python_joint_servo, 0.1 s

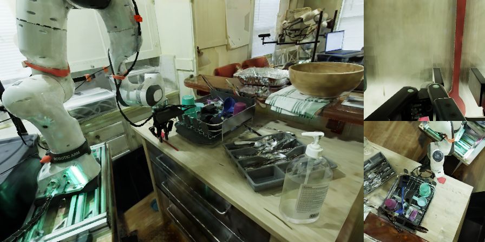R joints -14 20 24 -152 -39 169 -58, 374 130 13, 0 0 -100, -97 -25 0, 29. Camera 203 -671 490, 30 85 -43, 92 -38 -10
arm.servo_j([-0.240, 0.353, 0.422, -2.656, -0.678, 2.942, -1.005])
arm.gripper.move(0.029)

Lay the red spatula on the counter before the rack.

arm.servo_j([-0.463, 0.196, 0.699, -2.737, -0.417, 2.875, -1.203])
arm.gripper.move(0.032)
